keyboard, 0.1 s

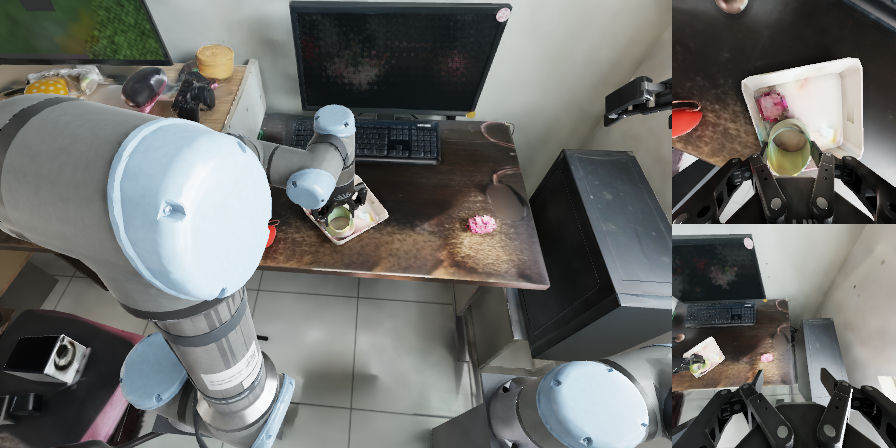R 441 375 430, 6 89 45, 99 -1 -12, 88. L -21 743 524, 0 100 0, 93 0 36, 67. Camera 790, -3 83 56, 100 4 0

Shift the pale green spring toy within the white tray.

L> x35
